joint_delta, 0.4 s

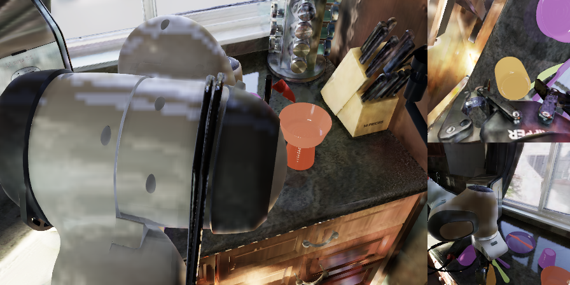R joints -19 -6 -8 -150 -3 144 34, 383 -196 64, -2 -1 -100, 86 50 -2, 88. Camera -201 -12 860, 67 -20 -72, -29 -96 0

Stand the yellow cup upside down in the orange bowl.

R502497499491514510490500
